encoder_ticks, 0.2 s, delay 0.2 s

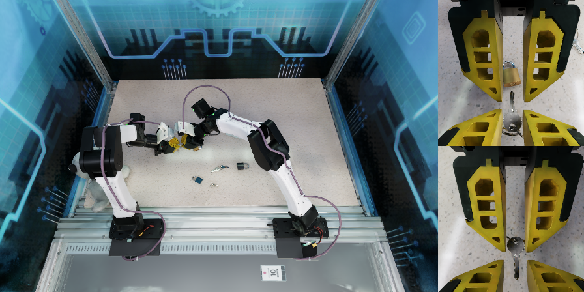R joints 42 136 108 -31 -39 -46, 342 147 62, -14 73 -67, 99 16 -2, 15. L joints 3 108 56 -26 60 75, 337 178 59, 14 -86 -50, -99 -17 2, 15. Camera -190 -7 946, 51 0 -86, -1 -100 -1
2529,3600,3272,1696,1608,1526,15,2085,3280,2684,1756,2729,2904,15

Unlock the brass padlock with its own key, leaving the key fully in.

2524,3594,3257,1706,1600,1520,18,2085,3280,2684,1758,2729,2904,0
